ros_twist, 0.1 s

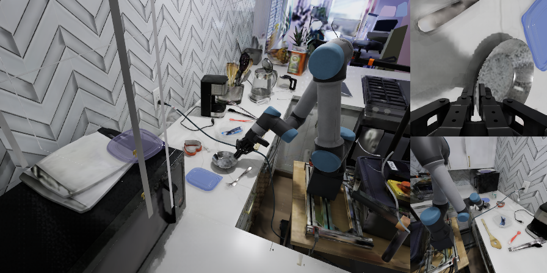R 446 158 43, 44 44 -79, 56 55 62, 5. Camera 159 1153 875, 35 -74 -57, -90 -43 0

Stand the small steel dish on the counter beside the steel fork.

twist: {linear: {x: -0.001, y: 0.001, z: 0.003}, angular: {x: 0.00, y: 0.00, z: 0.00}}
gripper: {position: 0.000}
